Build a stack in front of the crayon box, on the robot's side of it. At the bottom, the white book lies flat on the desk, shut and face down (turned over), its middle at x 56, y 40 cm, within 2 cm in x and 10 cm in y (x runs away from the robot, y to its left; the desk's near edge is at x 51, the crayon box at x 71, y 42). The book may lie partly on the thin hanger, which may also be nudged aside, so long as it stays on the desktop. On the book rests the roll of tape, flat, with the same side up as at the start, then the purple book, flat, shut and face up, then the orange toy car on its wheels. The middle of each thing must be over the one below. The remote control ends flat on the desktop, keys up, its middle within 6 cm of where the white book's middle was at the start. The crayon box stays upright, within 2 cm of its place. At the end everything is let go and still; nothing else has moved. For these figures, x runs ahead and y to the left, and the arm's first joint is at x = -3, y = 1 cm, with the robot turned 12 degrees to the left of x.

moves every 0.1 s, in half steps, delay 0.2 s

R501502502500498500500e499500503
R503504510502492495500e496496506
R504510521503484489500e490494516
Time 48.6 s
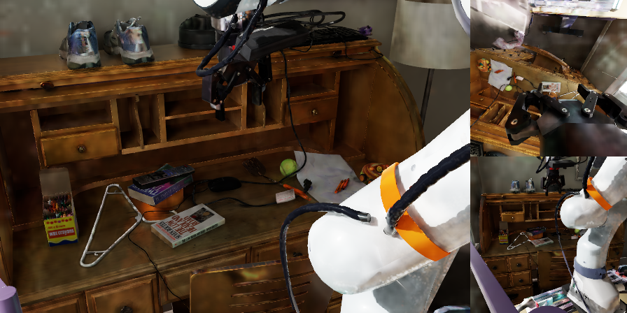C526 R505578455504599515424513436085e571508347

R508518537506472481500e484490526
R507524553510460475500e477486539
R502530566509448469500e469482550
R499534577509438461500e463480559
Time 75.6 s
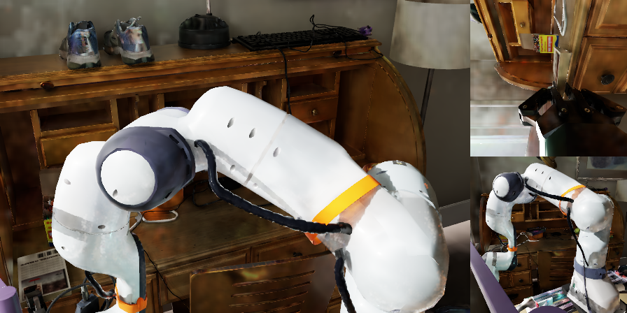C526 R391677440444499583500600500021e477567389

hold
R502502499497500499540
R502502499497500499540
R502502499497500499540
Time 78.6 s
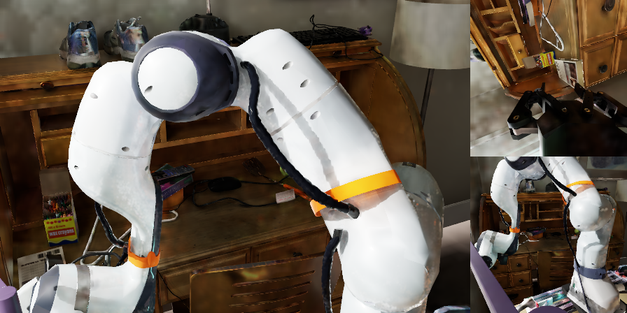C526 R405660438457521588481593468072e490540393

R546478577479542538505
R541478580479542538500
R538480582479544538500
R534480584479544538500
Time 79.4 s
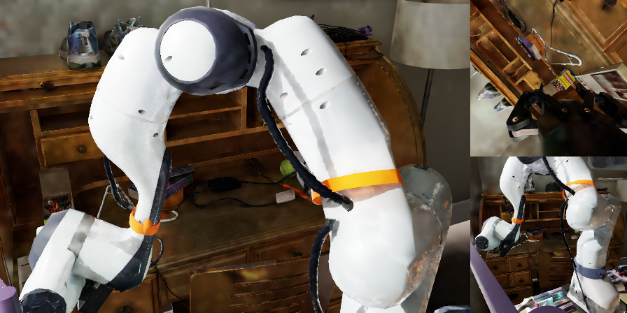C526 R417651462486530594438572468078e498535401

R536486583482544539500
R536488583481544537500
R536490583481544537500
R536490583481544537500
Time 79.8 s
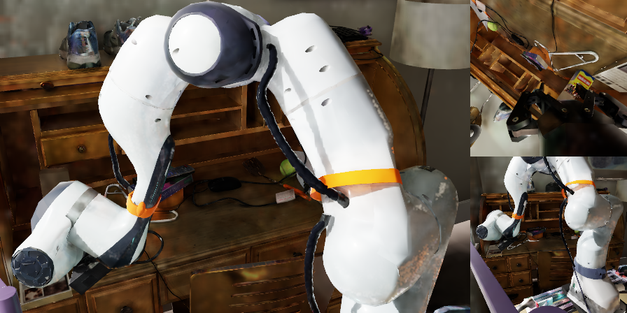C526 R422648474500536593420556478078e501534405

R536492583482544539500
R536494583482544539500
R535496581482544536500
R535498581482544536500
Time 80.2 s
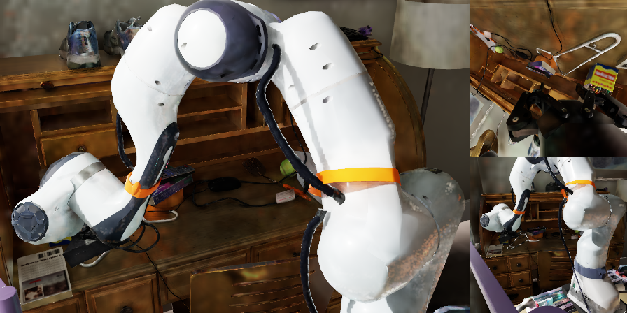C526 R426646486511546588409539491078e505533410

R535500581482544536500
R535504581481546537500
R533508582481546537500
R533512582481546537500
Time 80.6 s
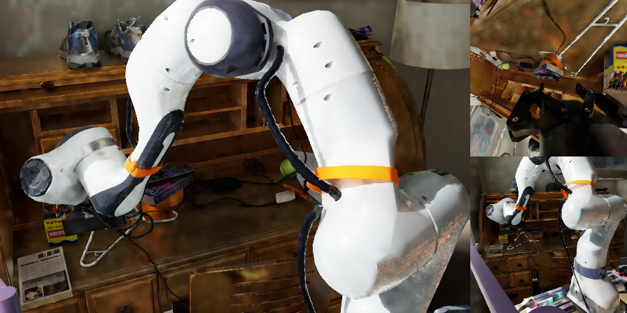C526 R432642500520557580403520510078e509534415

R531518583481546537500
R531522583480546535500
R529526584480546535500
R529526584480546535500
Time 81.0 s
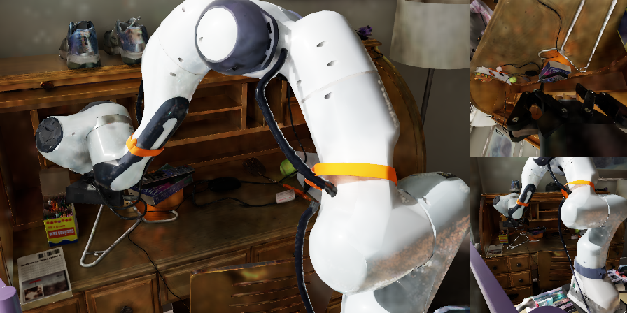C526 R436640512524568570404504529078e513535420

R528528585480546535500
R528528585480546535500
R520530562484534526500
R518530556485532523500
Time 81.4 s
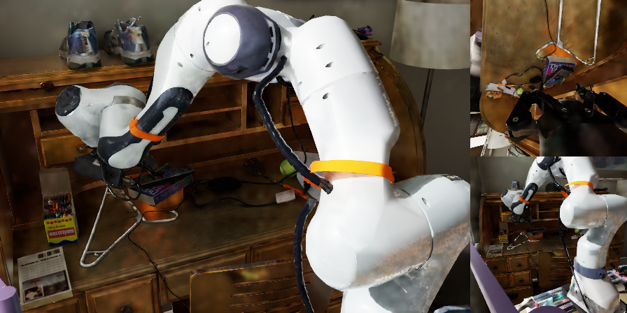C526 R440639523525576560411493546078e516538425

R516532548484530522500
R517530545484530522500
R516530535488524515500
R516530532489522513500
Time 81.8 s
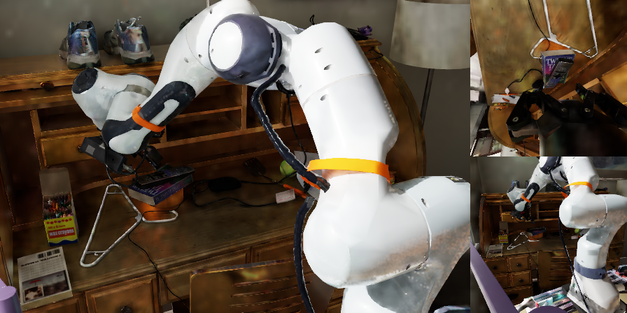C526 R443639532522583551421484560078e518543430

R515532528488520511500
R515530524488518511500
R516530523487518509500
R520528521488516508500
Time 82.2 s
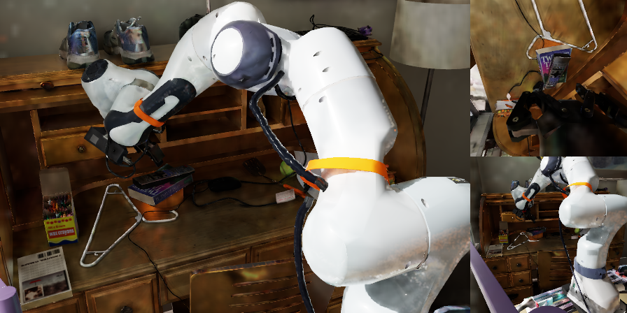C526 R444639536520585548427481565078e518545432

R519528519488516506500
R521528519488516506500
R519530515488514504500
R518530509489510501500
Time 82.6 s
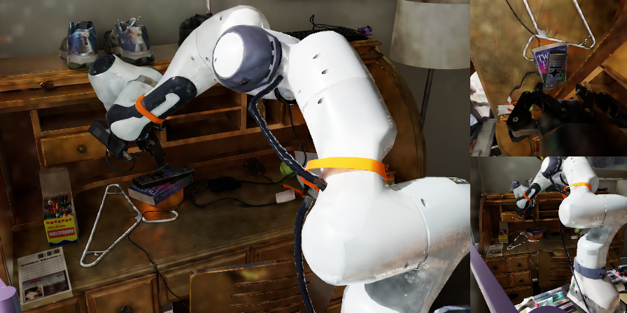C526 R444639540518588545432478570078e519548434

R517530503490508498500
R517530498490506498500
R518528495490506498500
R519528497490506498500
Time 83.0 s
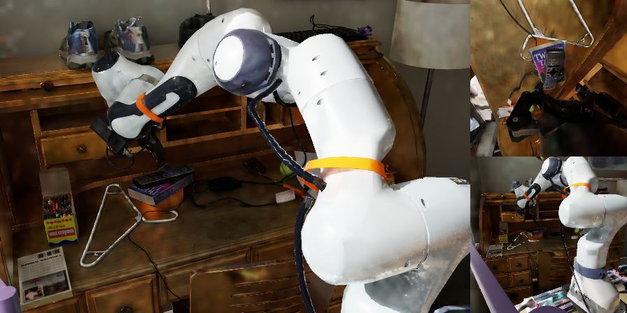C526 R444639541517588544434477571078e519549435

R515524499492506497500
R510516502495504498500
R503508501
hold
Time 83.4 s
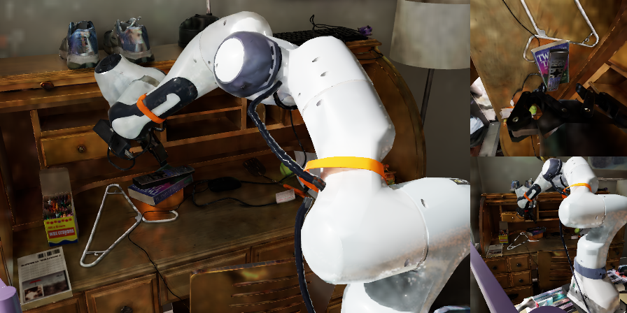C526 R447643541519590540435481574078e519551436

hold
R499496498
R501496497
hold
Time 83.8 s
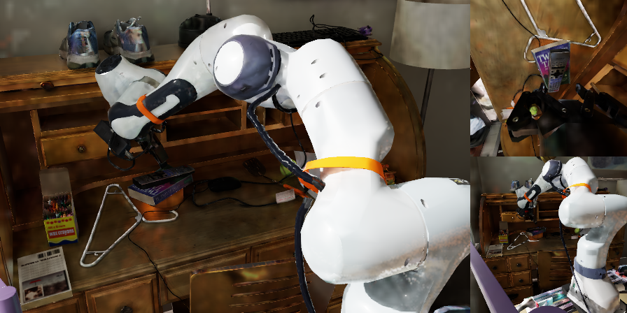C526 R446643541519590539436481574078e519552437

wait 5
R507522510502502499500
R515546520502504499500
R515560526
R510564529
R501558533
R498552535
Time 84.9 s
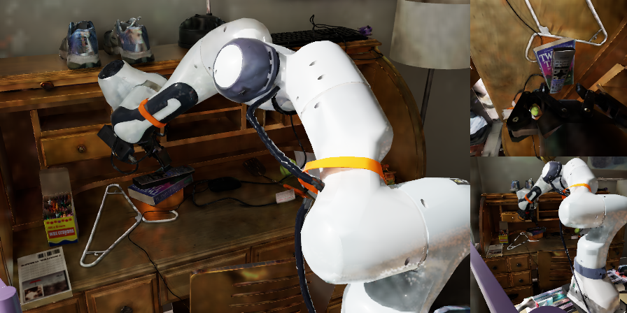C526 R450649542521590538436484575078e519555437

R496546536506500504500
R495546539505500502500
R492534533505500502500
R490522528505498502500
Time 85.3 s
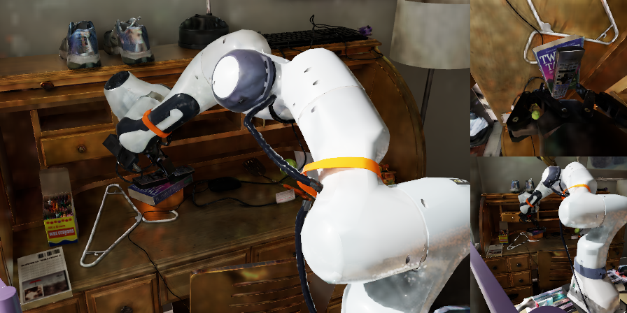C526 R451656544522590537437484576078e518559439

R490512523505498502500
R490506521505498502500
R491504518505498502460
R491504518505498502460
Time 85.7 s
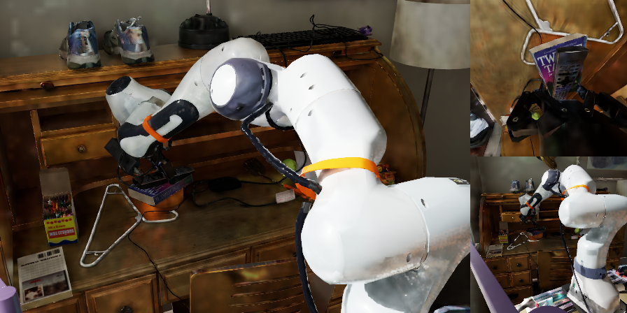C526 R451658545522590537438484577078e518562440

R492506515505498502460
R495506512504498500460
R497504508504498500460
R500502504502498499460
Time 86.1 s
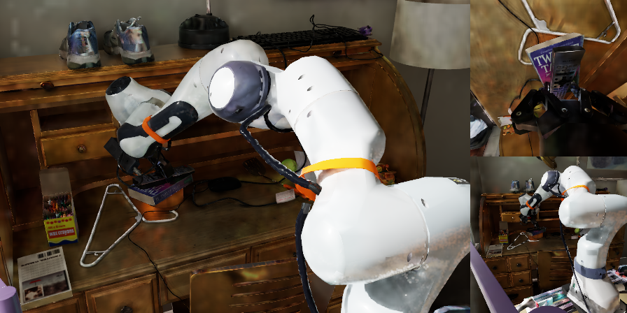C526 R450658547520590538437482576051e517563440

R502502504502500499460
R502502504500500500460
R503502501
hold
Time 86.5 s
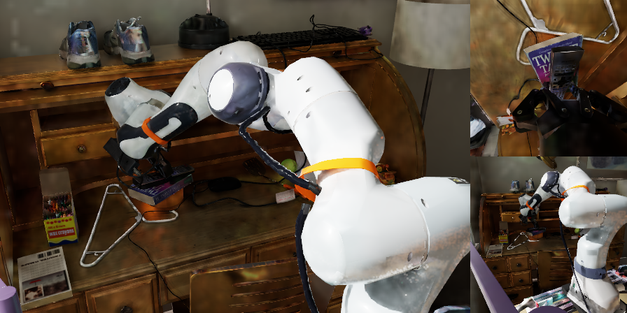C526 R450658548521590539437482575051e517564440

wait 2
R504476495500496500490
R507450492500492500490
R519444475500476500490
R529442456500464500490
R542452433497454499490
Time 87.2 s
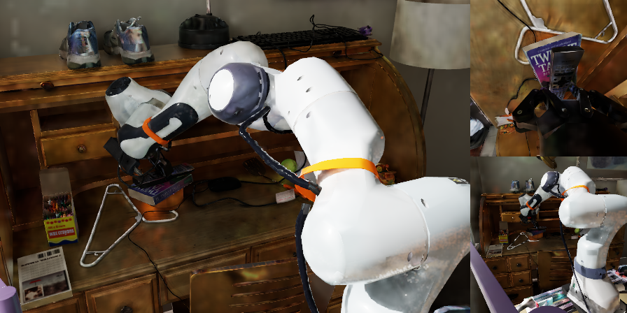C526 R449657549519589541435481574051e518563440

R552464417496448497490
R558474407495446496490
R561480399497446495490
R560482397497446495490
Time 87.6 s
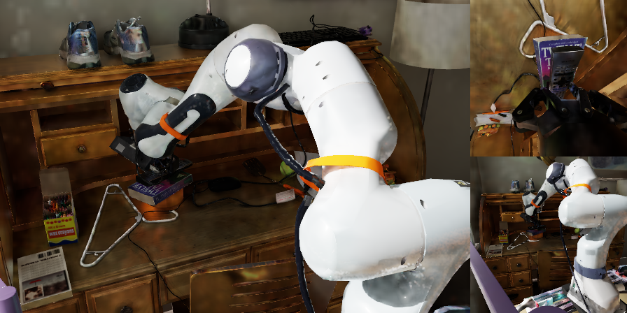C526 R451654546508589545421479557051e525553440

R558480398497446495490
R557478401497446495490
R557478405499446494490
R559484405499446494490
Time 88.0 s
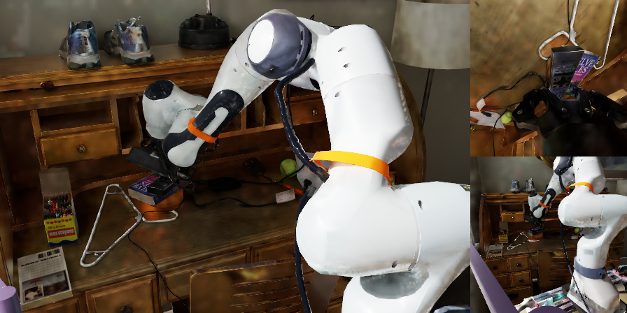C526 R457655537495589545408479533051e535543438

R559492405500446496490
R557506405500448496490
R558518407500452496490
R553532414500462496490
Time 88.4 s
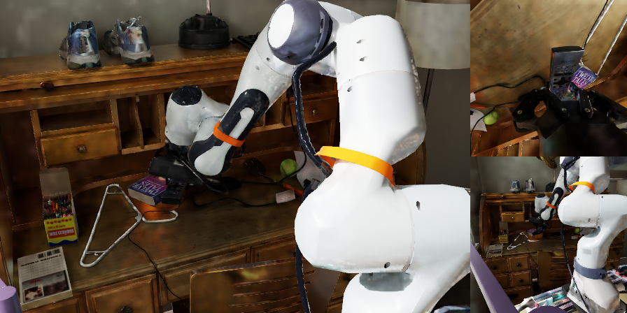C526 R464658526482589541402479502051e544537436

R547544420500472496490
R541556427497484495490
R533558438497492495490
R523550452
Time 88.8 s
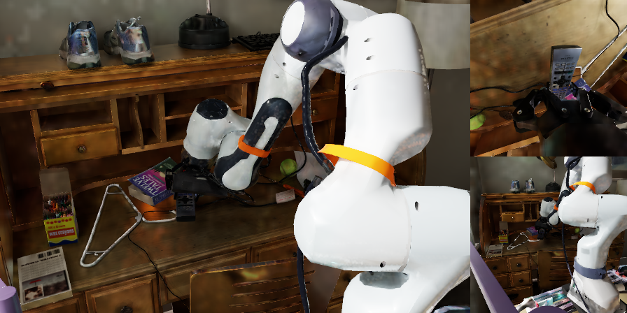C526 R470665518475589538403480483051e548537437

R510526468
R505514479
R503506489
R504504494
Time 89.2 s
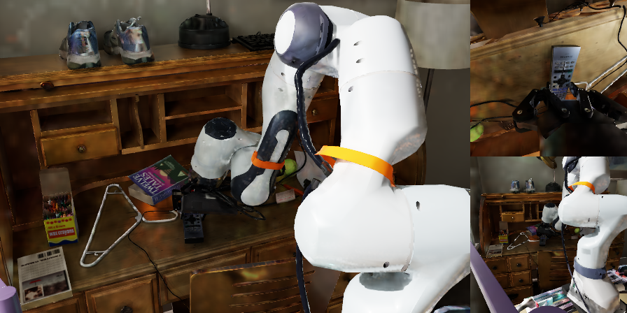C526 R473673512476590536404481481051e546539438

R503504496
R501502497
R503508496
R504512494
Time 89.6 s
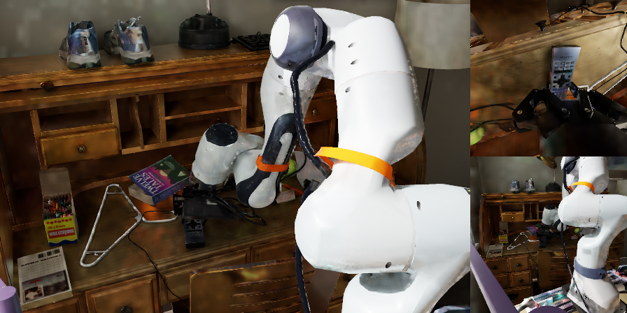C526 R473675510476590537404481481051e544540438

R504516494
R505514493
R505510493
R505508493
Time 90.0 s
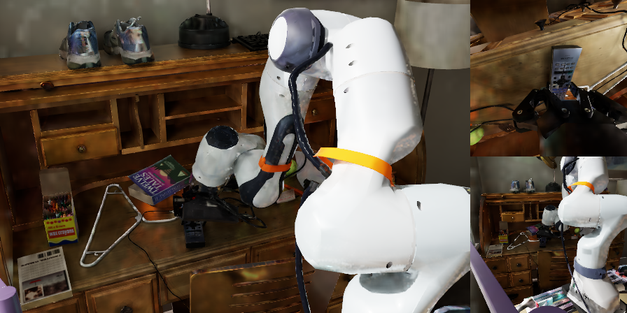C526 R473677511475589538404481481051e544540438

R505504493
R505504493
R505504493
R505504493
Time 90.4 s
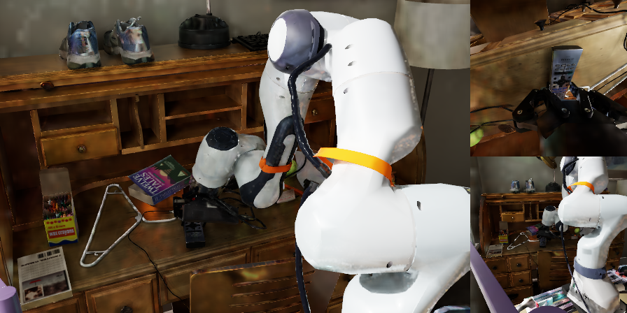C526 R473677511475589537404481481051e544541439

R505504493
R505504493
R505504493
R505504493
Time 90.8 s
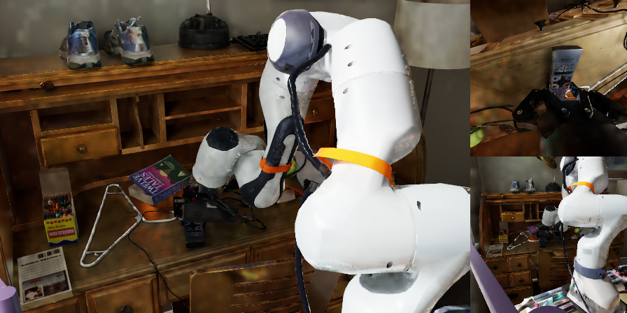C526 R473677511475589538404481482051e544541439

R505504493
R505504493
R505504493499502498524
R505504493499502498524
R505504493499502498524
R504502494499502498517
R501492497500502500509
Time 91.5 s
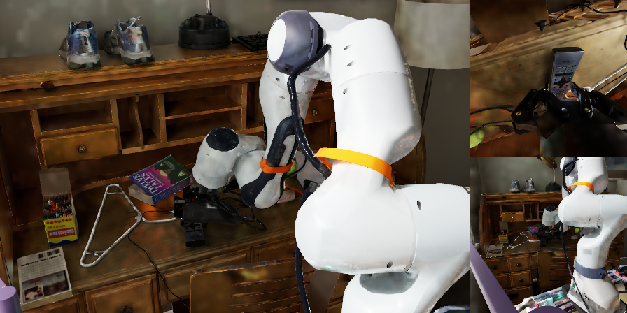C526 R474678510475589537403481482061e543541439

R500488500
R501486502
R501486502
R501488502
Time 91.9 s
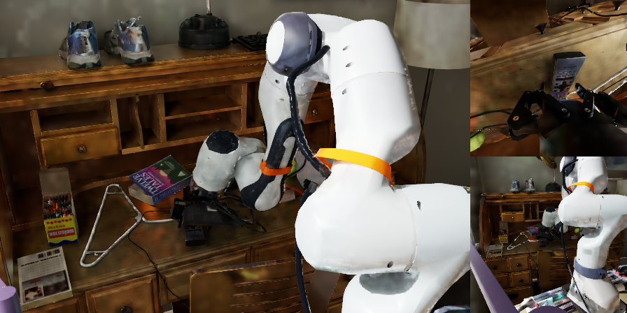C526 R474679509476590537403481483074e543542439

R502490499
R501494497
R502498495
R508474485
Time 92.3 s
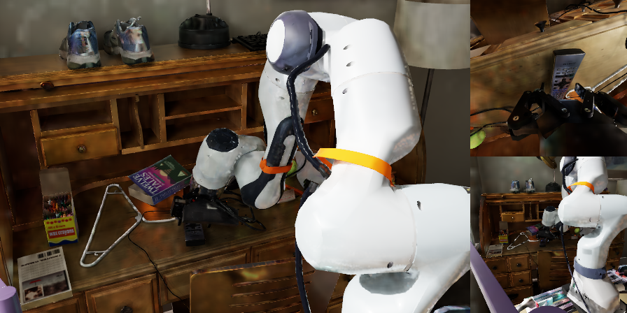C526 R474678510476589537403481483074e543541438

R514450475
R514428470503496492500
R513412469506490486500
R504426478511482474494
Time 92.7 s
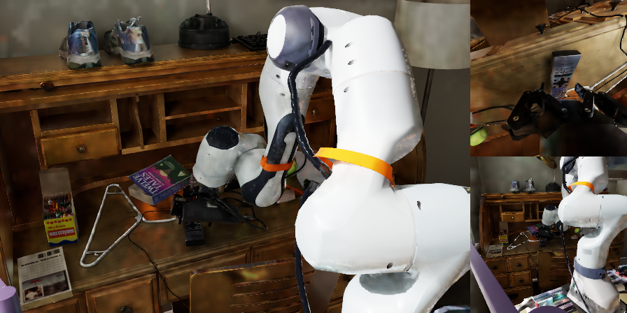C526 R474673508476590538403481483074e543537435

R497444486515476463494
R487464493517472458493
R479478499517470455500
R473484505520470456500
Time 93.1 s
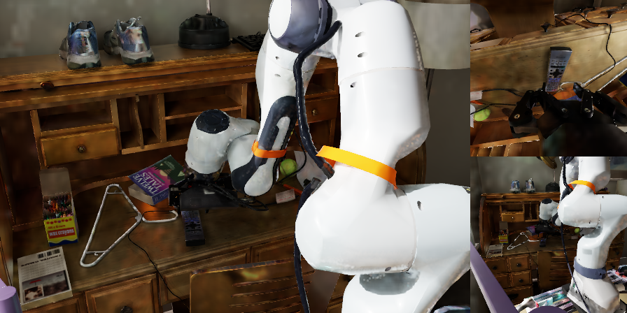C526 R473663506485589542404497473068e542528428

R472488507520470456500
R471488513521470458500
R468486521523468457500
R466486526525466458500
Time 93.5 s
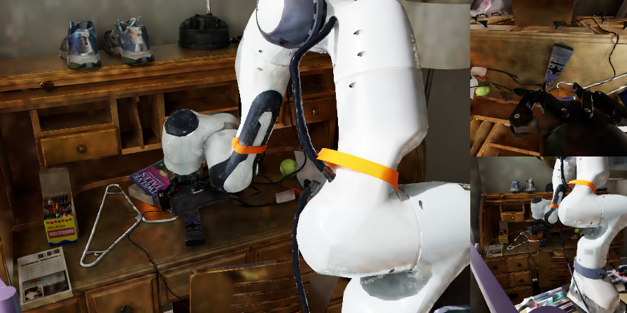C526 R469661505498587550410520461066e536526424

R465488529525466458500
R465492527525466458500
R463498528525466458500
R461504529525466458500
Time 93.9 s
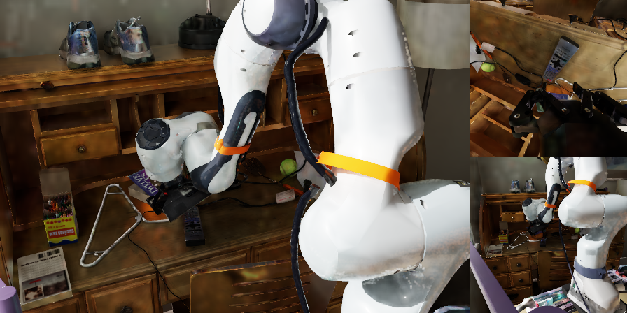C526 R465658506507579561424544453066e530526421

R458512528525466458500
R458518528525468458500
R456522529526468459500
R456524529526468459500
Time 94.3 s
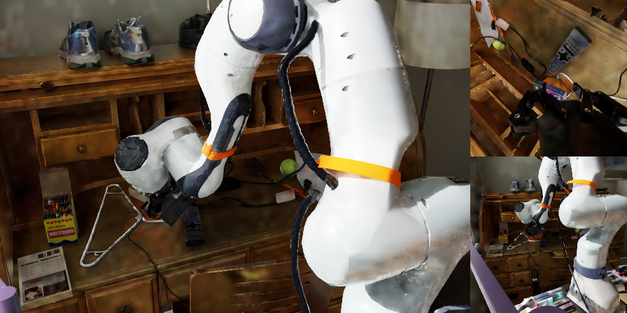C526 R461655507511569572440562450066e525527420

R456526527528468459500
R456528527528468459500
R455530526528470459500
R456532525527472461500
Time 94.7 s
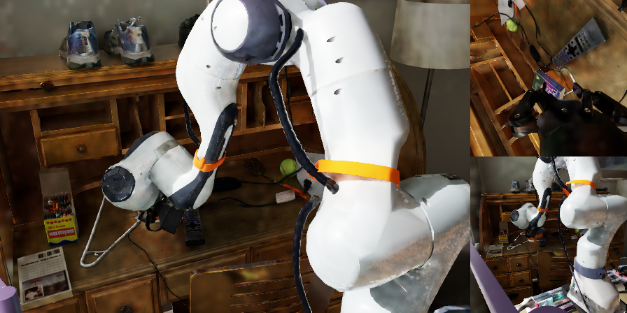C526 R456655509511552585463581455066e518531419

R458532524525474465500
R464532521522478468500
R472530521513484478500
R476528519512486480500
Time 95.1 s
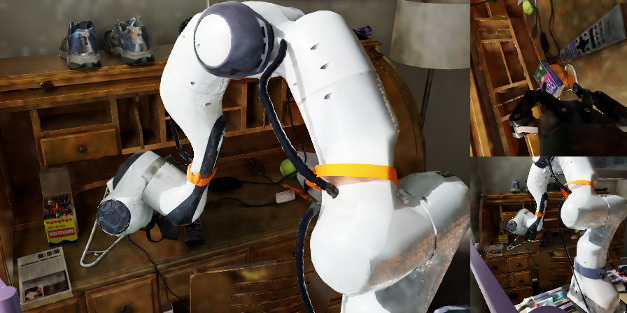C526 R452656510508539592480591463066e512535419

R474526520514486479500
R473526518517484476500
R472530516515486477500
R477532512509490482500
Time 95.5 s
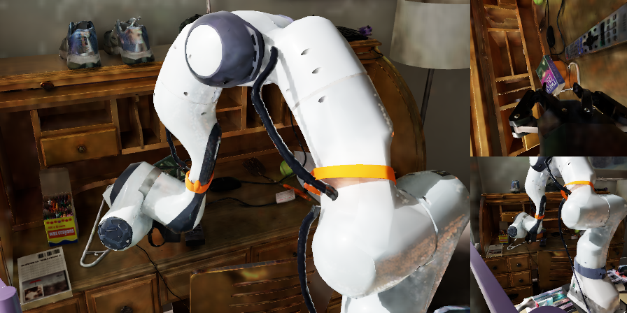C526 R449656511504530595491595471066e509538419

R483530511504494487500
R489526513502496490500
R491524514501496493500
R491524514501498493500
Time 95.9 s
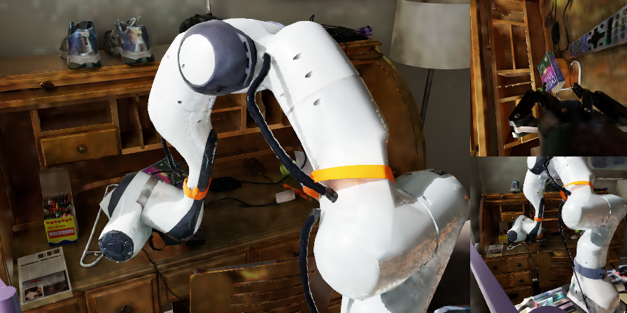C526 R448657511502526597496597474066e507540419

R490526512499498494500
R491524509499498494500
R494518505
R496510505
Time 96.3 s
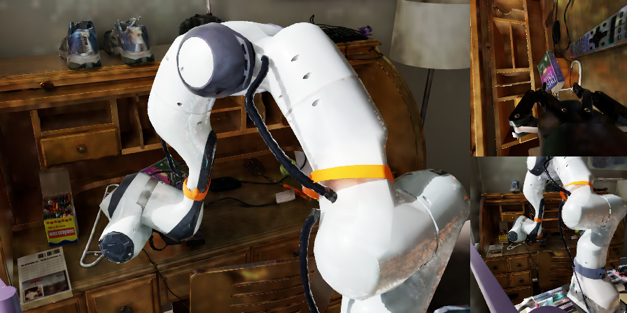C526 R447659512502525597498597475066e506542420

hold
hold
R501496497
R501496497
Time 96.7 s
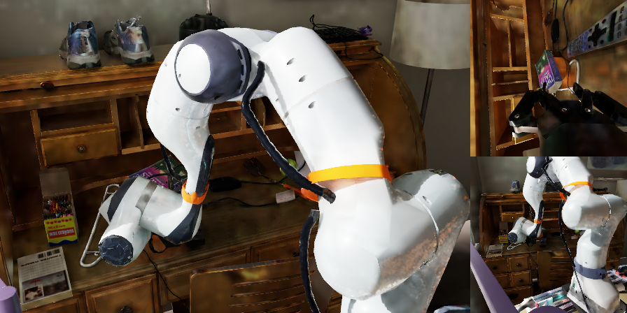C526 R446661513502526597500597474066e505544421

R503498496
R503498496
R503498496
R503498496
R503498496
R503498496
R503504523
R504510547
R503518572
R501528589
R499538599
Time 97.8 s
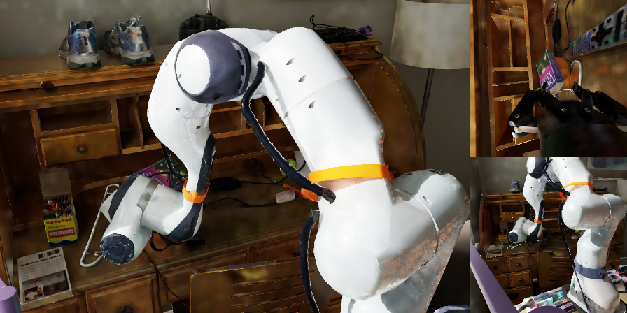C526 R447660517502525597500597475066e505545422

R497544600
R494538575
R491532548
R488524524
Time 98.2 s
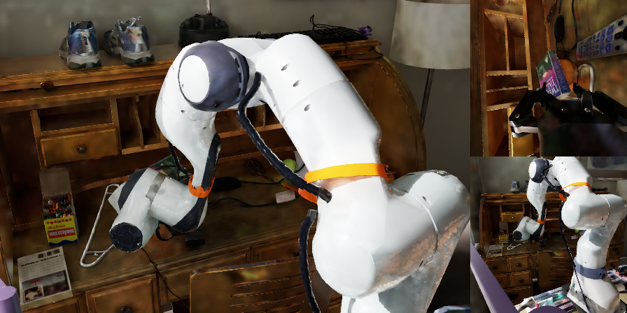C526 R448662528502525597500597475066e506549425

R489518513
R489514510
R493512508
R496510506498500501460
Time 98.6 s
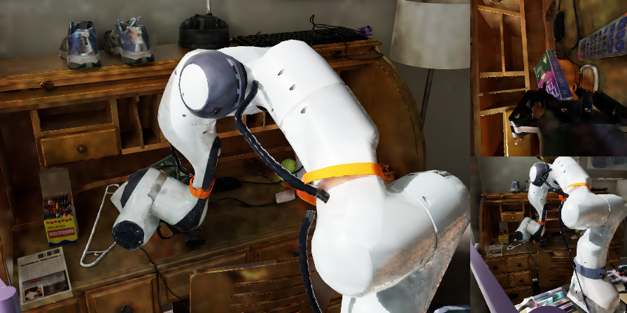C526 R448664532502525597500597475066e506552428

R499506503498500501460
R501504502498500501460
R503500501498500501460
R504498500498500501460
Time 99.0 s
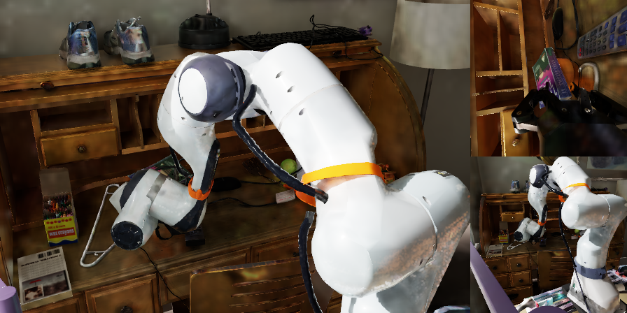C526 R447666532501526597500597474045e506554428

R504498500500502500461
R505502497498502501462
R506502495498502501462
R506504495
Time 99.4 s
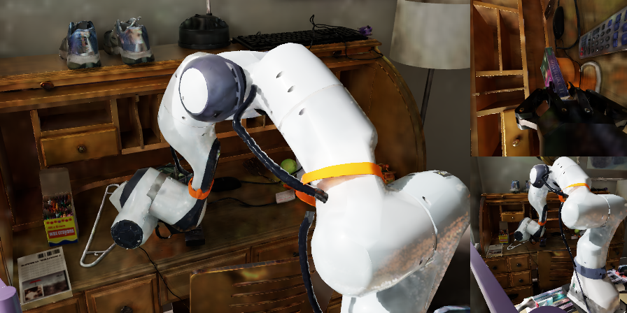C526 R446665533501526597500597474038e506554428

R506504495
R506504495
R506504495
R506474495509500500490
R507446492518500500490
R506424481526500498490
R503410467530498501464
R496430439523494502468
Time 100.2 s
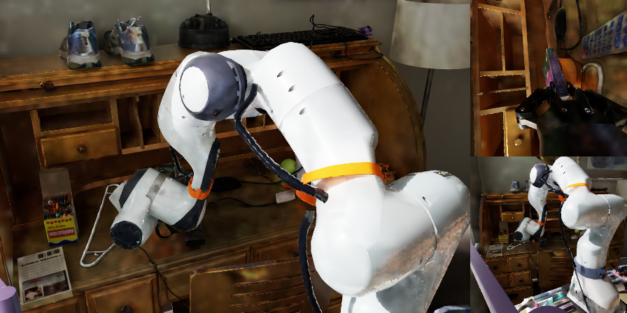C526 R447663533502522597500598478034e506553428

R490446415520490503470
R485452404518488504470
R484452403518486504470
R483452405517486503490
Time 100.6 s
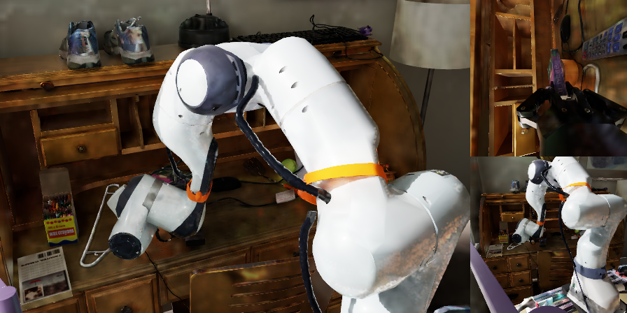C526 R448660523501516599501599484030e505549424

R484452407515486503490
R485452409516488505490
R485452409516488505490
R486452411516488505490
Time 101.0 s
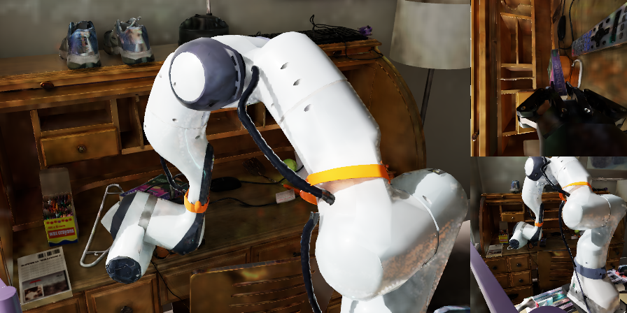C526 R446661510497515599502599486030e503546420

R486454411514488506490
R486454411514488506490
R486454411514490506490
R487456410514490506490
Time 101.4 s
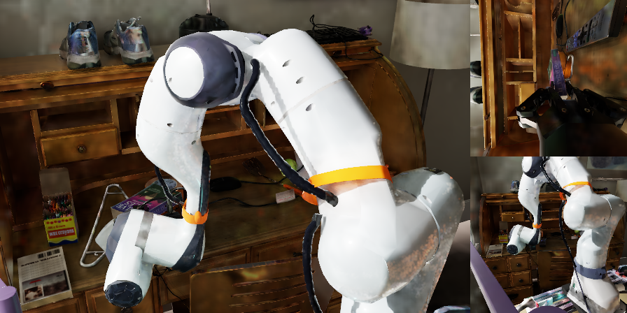C526 R444661496491513599503599487030e501544416

R488456412514492506490
R493464412514492506490
R496468414514492506490
R502484420514492509490
